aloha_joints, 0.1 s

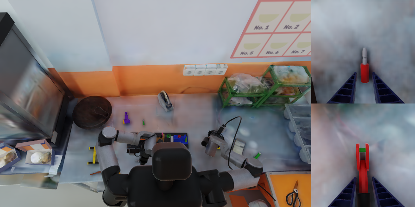R joints -20 -74 43 -112 -10 67 12, 402 -473 17, 58 -48 -66, -63 -77 0, 29. L joints -85 41 -91 -115 83 85 -87, 223 127 19, -13 31 -94, 98 -12 -17, 29. Camera -100 49 1320, 53 -3 -85, -5 -100 1
[-1.481, 0.719, -1.581, -2.000, 1.448, 1.491, -1.519, 0.28, -0.352, -1.288, 0.759, -1.953, -0.176, 1.177, 0.215, 0.28]

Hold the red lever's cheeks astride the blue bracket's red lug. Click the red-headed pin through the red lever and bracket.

[-1.477, 0.717, -1.584, -1.997, 1.444, 1.487, -1.516, 0.28, -0.354, -1.285, 0.760, -1.948, -0.176, 1.172, 0.213, 0.28]
